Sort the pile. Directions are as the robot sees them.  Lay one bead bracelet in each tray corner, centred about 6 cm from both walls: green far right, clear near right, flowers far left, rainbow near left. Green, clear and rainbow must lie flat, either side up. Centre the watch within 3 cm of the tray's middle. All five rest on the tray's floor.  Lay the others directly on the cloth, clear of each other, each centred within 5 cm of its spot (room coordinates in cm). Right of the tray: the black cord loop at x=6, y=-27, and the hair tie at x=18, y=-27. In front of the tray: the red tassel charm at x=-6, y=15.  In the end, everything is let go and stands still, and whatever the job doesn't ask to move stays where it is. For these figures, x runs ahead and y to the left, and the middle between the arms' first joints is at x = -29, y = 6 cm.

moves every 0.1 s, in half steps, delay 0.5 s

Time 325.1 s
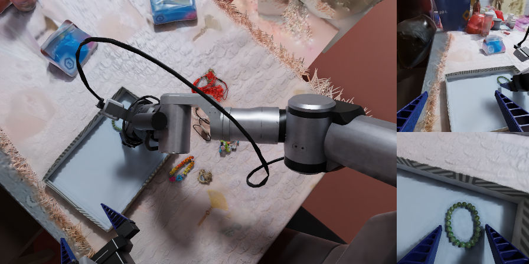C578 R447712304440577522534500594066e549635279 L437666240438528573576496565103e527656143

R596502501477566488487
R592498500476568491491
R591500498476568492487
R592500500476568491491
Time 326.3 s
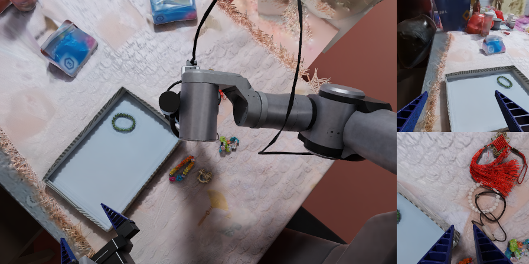C578 R495699306492596527599509495028e564640286 L437666240438528573576496565103e527656143

R504522497
R504510497e504494509
Re502492512
hold
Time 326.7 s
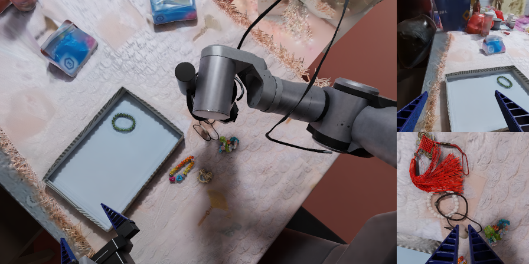C578 R510701306505599513590501457015e569641289 L437666240438528573576496565103e527656143

hold
hold
hold
R500518502
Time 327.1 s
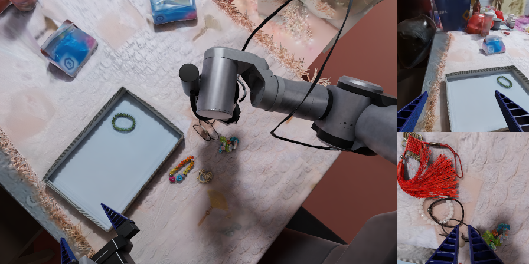C578 R512705306506599512589500455015e571641290 L437666240438528573576496565103e527656143

R500538502
R506546501
R506544499
R504530499e504494509
R504516497e503488516
R501502504502500500484
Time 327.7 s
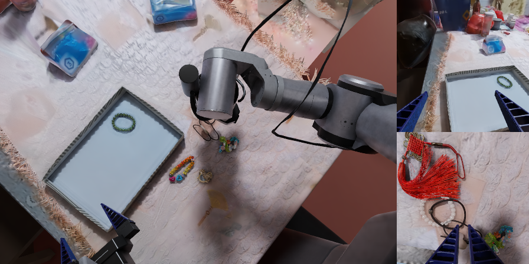C578 R511708307505599513589501455015e571641290 L437666240438528573576496565103e527656143

R500502502502500500485
R502502500
hold
hold
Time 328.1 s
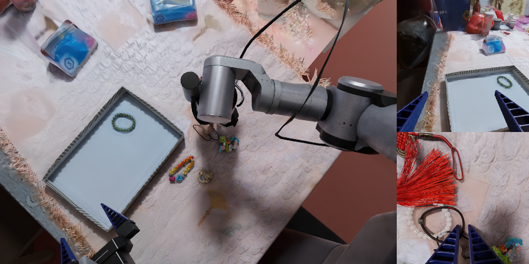C578 R512714306506599512589500455015e572642290 L437666240438528573576496565103e527656143

hold
R502482500
R502464500
R498446500
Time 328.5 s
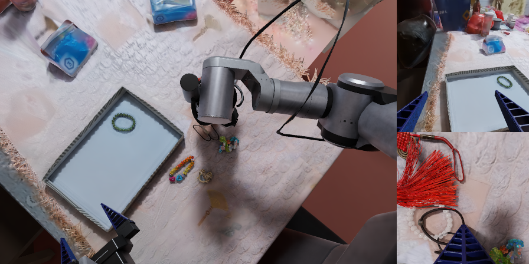C578 R512714306506599513589501455001e572641291 L437666240438528573576496565103e527656143

R494436501
R494448501e498468533
R494462501e501466535
R499482504
R498492500
hold
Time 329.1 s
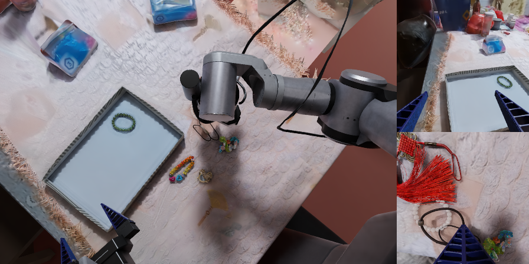C578 R513707306507599513589500455001e573639293 L437666240438528573576496565103e527656143

hold
hold
R518498509498492500499
R536498519498486500499
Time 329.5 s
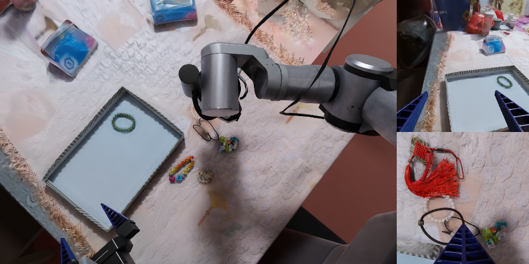C578 R512701307506599513589501455001e573635298 L437666240438528573576496565103e527656143

R566498536500474500499
R584498545500464500499e595464547
R600498554502460500499e612448549
R607498556502456500499
R606506550500458500499
R602512553500462500499
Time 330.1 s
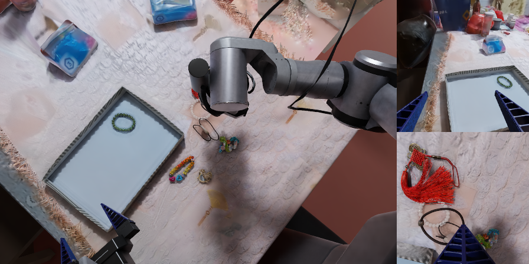C578 R519701310505599513594500466001e582633301 L437666240438528573576496565103e527656143

R574540536500474500499
R548562525500484500499
R522560510500492500499
R509548504
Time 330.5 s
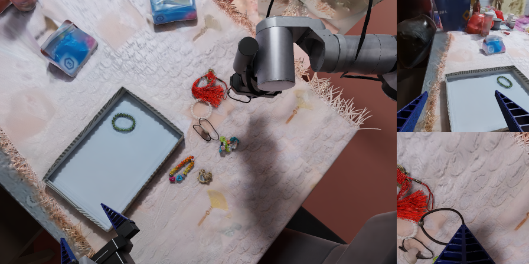C578 R538701321501599514600500493001e600626307 L437666240438528573576496565103e527656143

R498526498498500500514
R502512500500500500514
R498504500500500500510
hold
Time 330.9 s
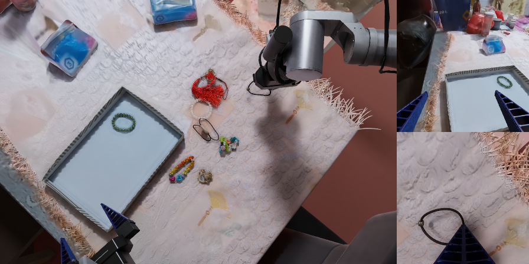C578 R552710328498599514599500512001e612622307 L437666240438528573576496565103e527656143

hold
hold
hold
R498476498
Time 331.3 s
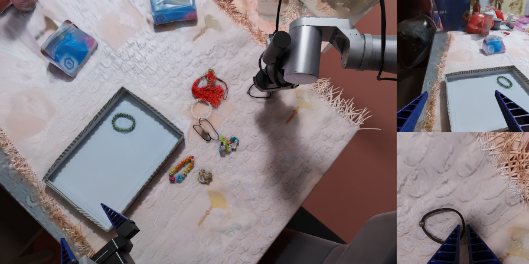C578 R552714328498599514599500512014e612624306 L437666240438528573576496565103e527656143

R500454498
R474428491502492502500
R452416475502482502500
R413444452501468504505
R394480439500458502505
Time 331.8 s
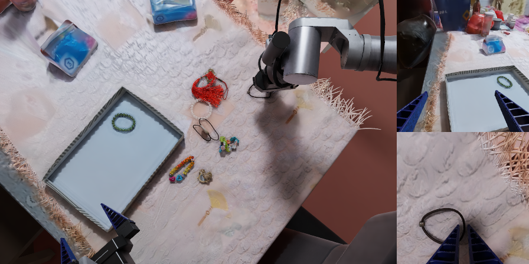C578 R552713327499599514599500512014e612624306 L437666240438528573576496565103e527656143

R386498427500454500505
R387498435502456500500
R389498434500458500505
R391498436500458500500
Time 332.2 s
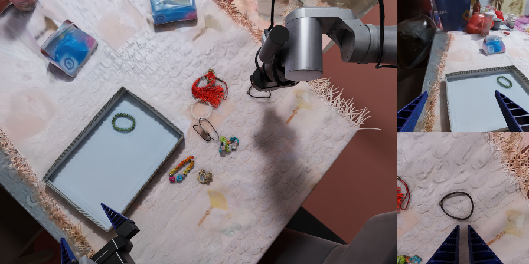C578 R546700323497599514598500520015e608621308 L437666240438528573576496565103e527656143

R408504449500464500500
R424512458502472500500
R455520478502486502500
R478526490500494502500e483498495
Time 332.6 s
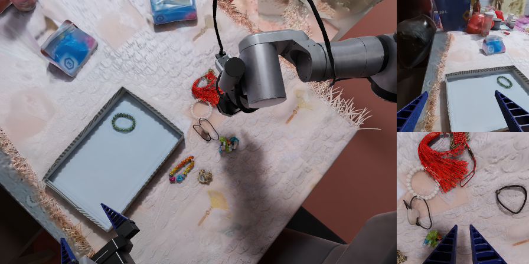C578 R523699309493599512586500551021e589626308 L437666240438528573576496565103e527656143

R496518503e494494501
R500506502
hold
hold
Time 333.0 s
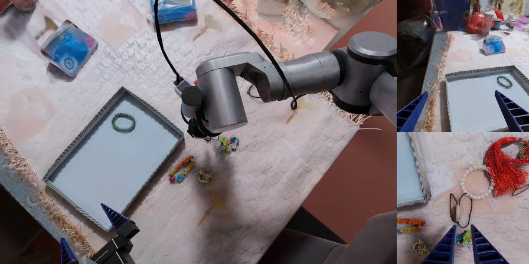C578 R505701298490599510572500570024e573627304 L437666240438528573576496565103e527656143

hold
R498512502500504500500
R498526502500506500500
R500534502
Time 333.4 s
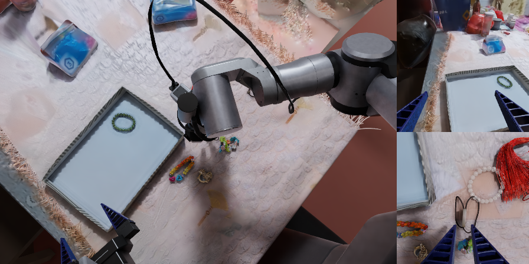C578 R504704297490599510570500571024e571627303 L437666240438528573576496565103e527656143

R502532500
R502520500
R502512500
R500506500500502500476
R500504500500502500476
R500502500500500500489
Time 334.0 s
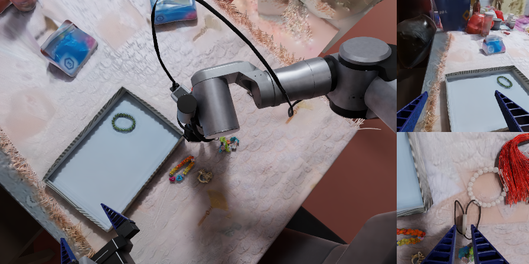C578 R503708298490599510572500569024e570629302 L437666240438528573576496565103e527656143

hold
hold
hold
R500482500
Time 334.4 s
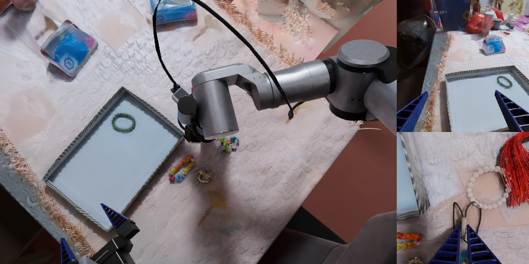C578 R503710298490599510573500568004e570629301 L437666240438528573576496565103e527656143

R500464500
R498444500
R496436501
R496448501
R496462499
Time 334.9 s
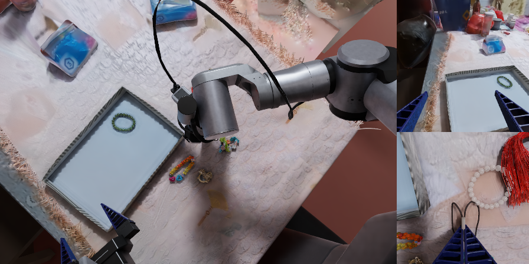C578 R504710298490599510573500569003e570629301 L437666240438528573576496565103e527656143

R500480498
R498490500
hold
hold
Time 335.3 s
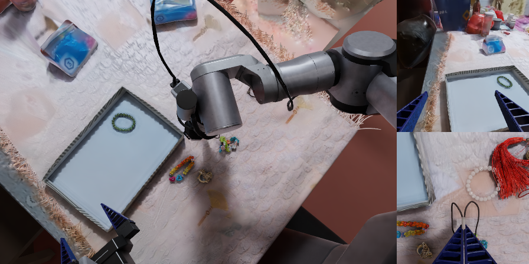C578 R504700298490599510573500568003e570626303 L437666240438528573576496565103e527656143

R509496523
R517496546
R528498582
R537500605
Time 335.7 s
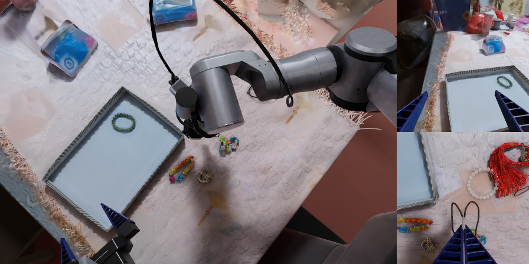C578 R503697298490599510573500569004e571624305 L437666240438528573576496565103e527656143

R543498624
R543498626
R543502626
R545506624
R533532595
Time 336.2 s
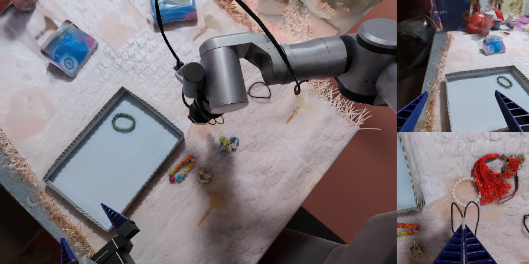C578 R508697310490599510572500570004e575622307 L437666240438528573576496565103e527656143

R522560569
R510564529
R506550511
R498528500500500500518
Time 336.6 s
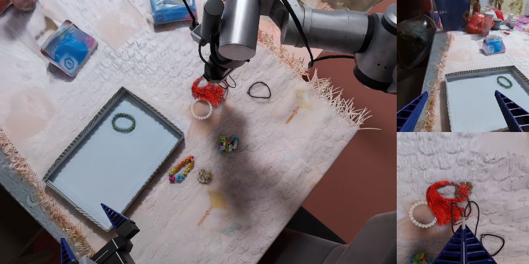C578 R517697335490599510572500570004e580618311 L437666240438528573576496565103e527656143

R502514500500500500518
R500504500500500500513
hold
hold
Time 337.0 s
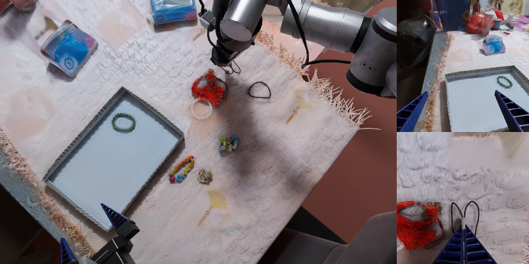C578 R520707347490599510573500569004e578619310 L437666240438528573576496565103e527656143

hold
hold
R498474498
R498450498500496500500
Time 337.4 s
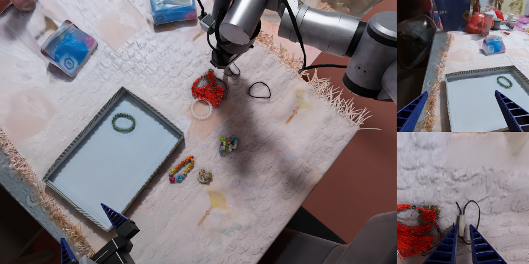C578 R521710347490599510573500568020e576620309 L437666240438528573576496565103e527656143

R482442493504468501500
R471448485506444501500
R463472479504432501500
R464490481506428501500
R463500479506426499500
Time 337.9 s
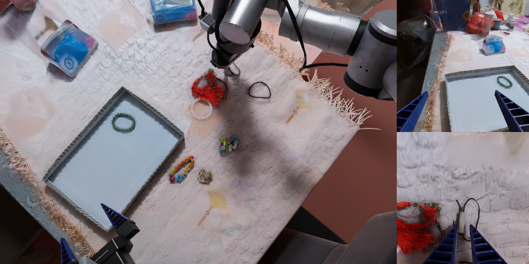C578 R521706347491599510572500569020e577619310 L437666240438528573576496565103e527656143

R461500477506426501500
R462500481506428501500
R464500481506428499500
R461498479504428501500
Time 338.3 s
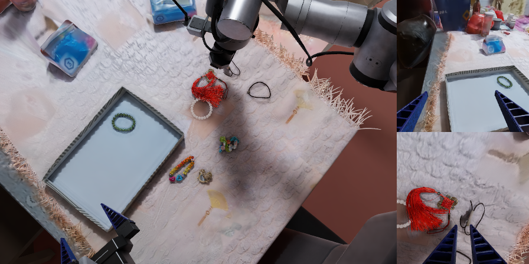C578 R515699344486599509532496595020e577616311 L437666240438528573576496565103e527656143

R464500481504430501500
R470508483506440501500
R473514487504450501500
R484526493502472500500
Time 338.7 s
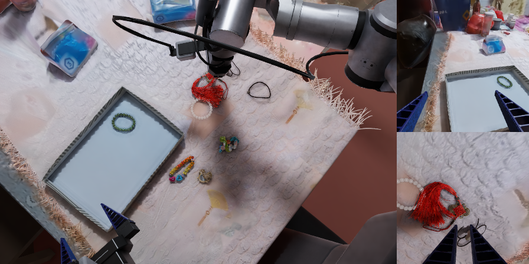C578 R508699340483598505483492598020e575616311 L437666240438528573576496565103e527656143

R491530498500492500500
R500520500
R502508502
hold
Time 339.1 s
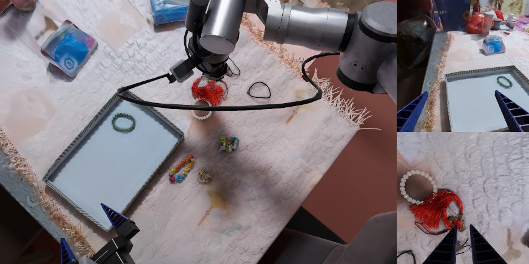C578 R501700336481598500438488578020e571615309 L437666240438528573576496565103e527656143

hold
hold
R500520498500498500500
R500540498500496500500
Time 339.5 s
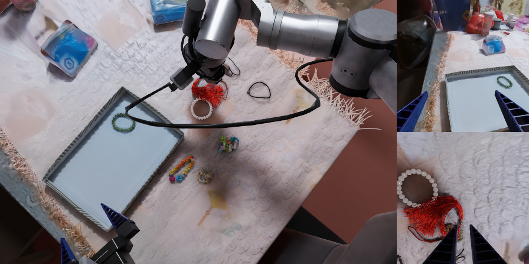C578 R499704336481598499432488572020e568617307 L437666240438528573576496565103e527656143

R504546497
R502542502
R500528502
R500512502
R500502502502500500479
R502502502500500500479
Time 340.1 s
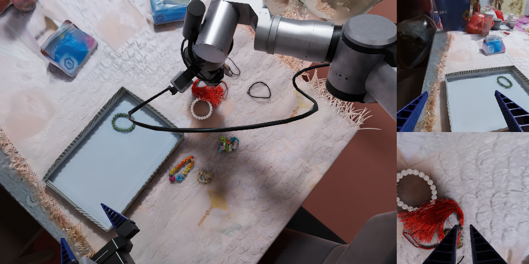C578 R499709335481598499431488571020e566619306 L437666240438528573576496565103e527656143

R500500500500500500491
R500500500500500500496
hold
hold
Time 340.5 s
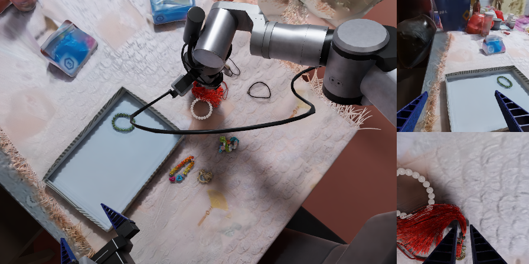C578 R499714335481598499431488571009e564619305 L437666240438528573576496565103e527656143

hold
R500480500
R500462500
R498446500
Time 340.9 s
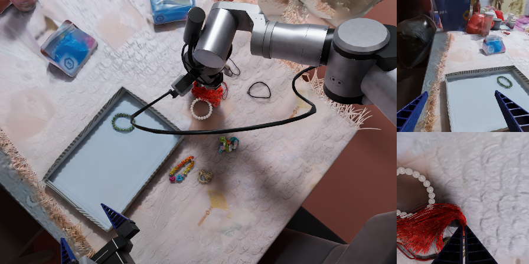C578 R499714335481598499431488571005e564619305 L437666240438528573576496565103e527656143

R496438499
R496448499
R495464497
R498484498
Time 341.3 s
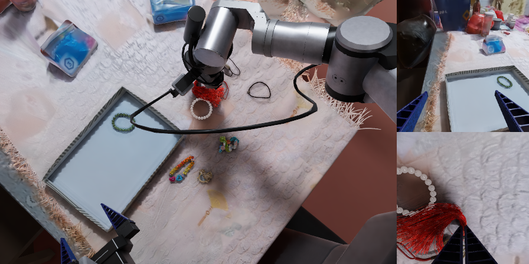C578 R499711335482598499431488571005e565617306 L437666240438528573576496565103e527656143

R498492500
R500498500
hold
hold
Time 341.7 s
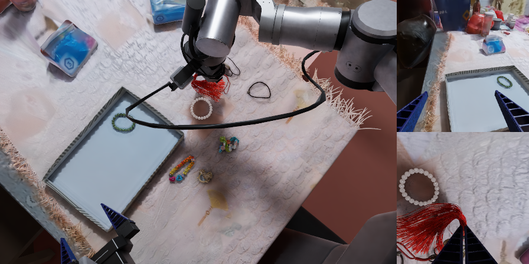C578 R499702335481598499431488571005e568613309 L437666240438528573576496565103e527656143

hold
R498498478
R495500456500504500496
R494502420500506500496
R496502397500506500496
R492500379500504500496
R492500375500506498496
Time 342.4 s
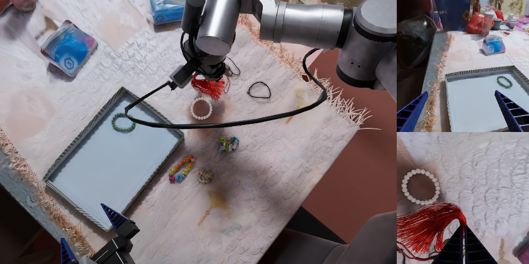C578 R499700335481598499431488571005e569613310 L437666240438528573576496565103e527656143

R490500367500506500496
R490500369500506500496
R490500369500506500496
R489500372500506500496
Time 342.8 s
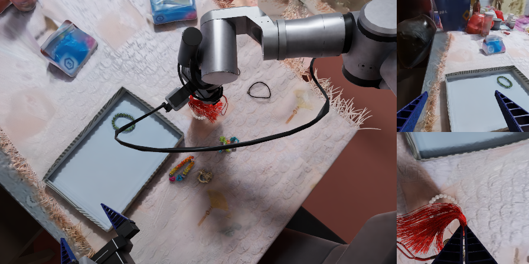C578 R497700318481598500436487576005e571614310 L437666240438528573576496565103e527656143

R489498372500506500496
R489498374500508500496
R489498374500508500496e447534439
R490500376500508500496e446530433
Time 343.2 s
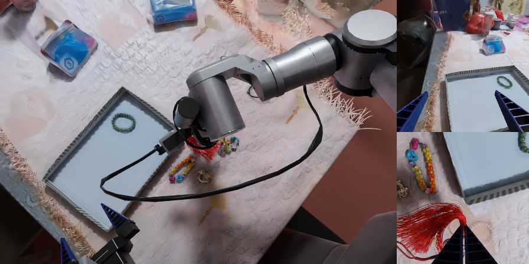C578 R496700292482598502442488581005e566618306 L437666240438528573576496565103e527656143

R492506375498508500496
R491512383500508500496
R492540418
R494564450502502500496e481512455
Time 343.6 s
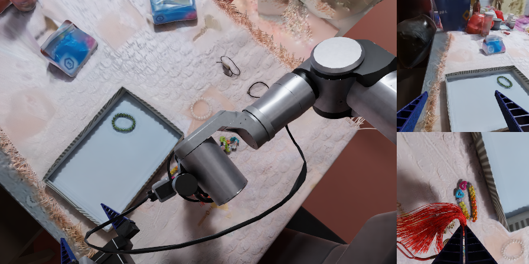C578 R493699263482598504449488585005e555624295 L437666240438528573576496565103e527656143

R500564482e491508477
R499548494
R498528502500502502518
R500514500500500500518
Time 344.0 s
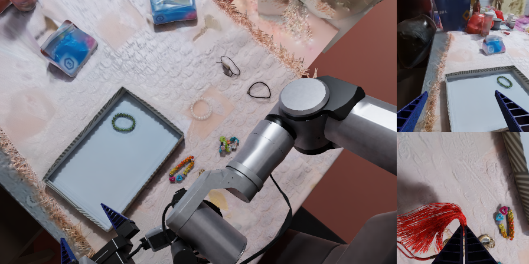C578 R491703239482598503453489588005e546629282 L437666240438528573576496565103e527656143

R498504500500500500513
hold
hold
hold
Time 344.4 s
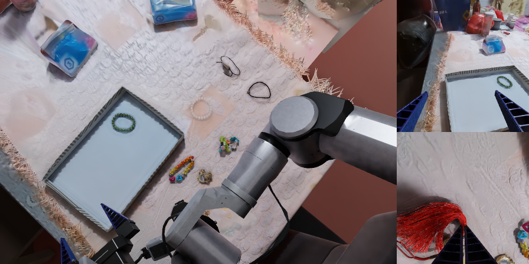C578 R491713237482598504455488588008e544631277 L437666240438528573576496565103e527656143

hold
hold
R502478498
R502454500
